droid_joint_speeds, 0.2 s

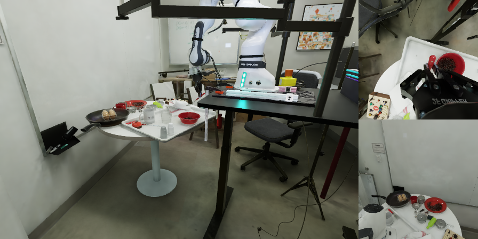R joints -22 38 -4 -137 -16 164 -16, 368 -190 182, -20 -3 -98, -12 99 0, 16. Camera -173 1008 473, 49 -80 -35, -86 -52 -1

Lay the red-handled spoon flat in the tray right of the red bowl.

[0.06, 0.41, -0.08, 0.18, 0.03, 0.24, 0.01, 1.00]
